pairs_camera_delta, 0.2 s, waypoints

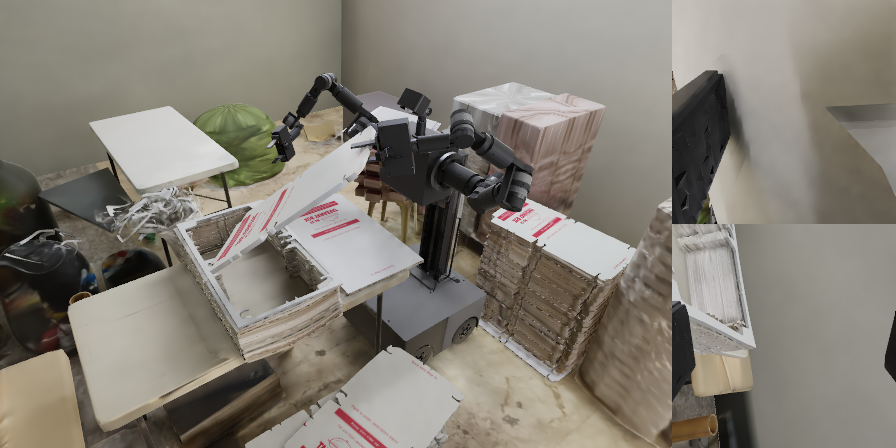R -296 -325 2047, -36 56 -75, -24 -83 -50, 68. L 62 -208 1288, -96 8 27, -21 -83 -51, 38. Camera 1198, 0 -83 -56

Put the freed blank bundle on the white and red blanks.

R: position x=+17 y=+19 z=-73 rotation rx=-5.1 ry=-4.2 rz=-5.4 grip=-1 | L: position x=-30 y=-8 z=+33 rotation rx=+0.3 ry=+5.7 rz=+3.3 grip=-38
